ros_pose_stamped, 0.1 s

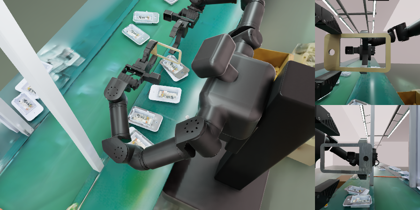R 318 -204 306, 0 100 1, 0 1 -100, 108. L 380 -180 303, 0 -100 0, 0 0 -100, 94. Camera -8 586 1219, 23 -45 -86, -90 -44 -1
right_pose: {position: {x: 0.3179, y: -0.2042, z: 0.3056}, orientation: {x: -0.705, y: -0.002, z: -0.001, w: 0.710}}
right_gripper: {position: 0.1078}
left_pose: {position: {x: 0.3805, y: -0.1801, z: 0.3027}, orientation: {x: 0.000, y: -0.707, z: 0.707, w: 0.001}}
left_gripper: {position: 0.0936}

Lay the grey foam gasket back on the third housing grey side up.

right_pose: {position: {x: 0.3180, y: -0.2045, z: 0.3044}, orientation: {x: -0.705, y: -0.002, z: 0.000, w: 0.709}}
left_pose: {position: {x: 0.3824, y: -0.1801, z: 0.3060}, orientation: {x: 0.000, y: -0.706, z: 0.708, w: -0.003}}
left_gripper: {position: 0.0885}
